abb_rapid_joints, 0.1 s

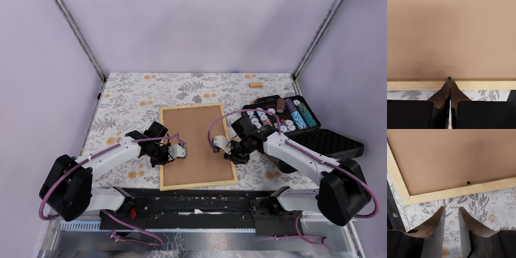R joints 33 76 48 -48 -18 -48, 185 -151 71, 3 39 -92, 99 -11 -1, 20. L joints -33 78 42 -40 19 50, 185 156 39, 3 -40 -92, -100 -8 1, 0. Camera -121 11 854, 51 2 -86, 0 -100 -2
T_ROB_R: MoveAbsJ [32.8,76.5,47.9,-47.6,-17.9,-48.2], vmax, fine, tool0;
T_ROB_R: g_MoveTo 19.7;
T_ROB_L: MoveAbsJ [-32.7,78.4,41.7,-39.7,18.8,50.1], vmax, fine, tool0;
T_ROB_L: g_MoveTo 0.0;

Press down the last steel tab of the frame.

T_ROB_L: MoveAbsJ [-32.6,79.4,40.8,-37.8,18.9,50.6], vmax, fine, tool0;
